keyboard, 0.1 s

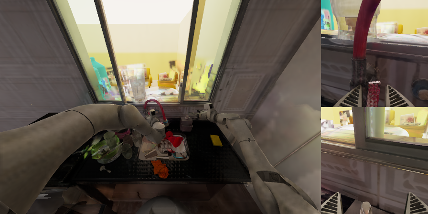R 310 504 684, -34 42 84, 92 0 38, 99. L -115 542 713, -34 26 91, 94 0 35, 33. Base. Camera 743, 0 55 84, 100 0 0

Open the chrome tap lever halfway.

L> w1 x1
